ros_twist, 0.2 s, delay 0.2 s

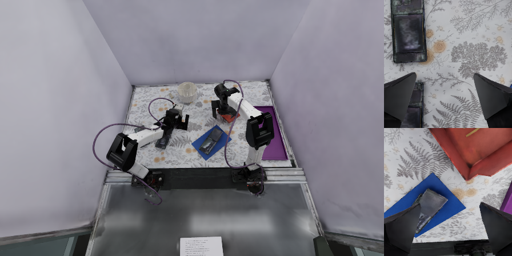R 356 -187 122, 29 -6 -96, -1 -100 6, 93. L 352 102 86, 73 -24 -64, -32 -95 0, 93. Camera -179 -20 952, 49 4 -87, -3 -100 -6

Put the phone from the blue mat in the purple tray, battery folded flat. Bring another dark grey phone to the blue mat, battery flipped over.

right_twist: {linear: {x: -0.211, y: 0.150, z: -0.055}, angular: {x: -0.03, y: -0.28, z: -0.72}}
right_gripper: {position: 0.093}
left_twist: {linear: {x: 0.093, y: 0.084, z: -0.058}, angular: {x: -0.03, y: -0.02, z: 0.11}}
left_gripper: {position: 0.093}
